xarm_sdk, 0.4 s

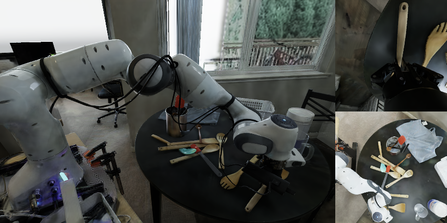R 612 -475 26, 17 0 -99, 3 100 0, 19. Camera 11 -570 621, 58 67 -45, 75 -66 -2
arm.set_servo_cartesian([611.8, -474.8, 26.2, 179.9, 9.8, 178.0])
arm.set_gripper_position(181)

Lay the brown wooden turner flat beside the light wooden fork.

arm.set_servo_cartesian([612.2, -473.5, 15.6, 179.7, 8.3, 177.8])
arm.set_gripper_position(370)
